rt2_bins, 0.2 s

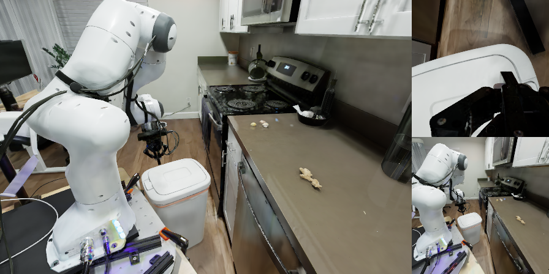R 311 332 -146, -2 -34 -94, -91 39 -12, 0. Camera -24 -484 458, 54 69 -47, 79 -62 0

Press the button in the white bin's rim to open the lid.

0 129 138 115 126 131 136 255
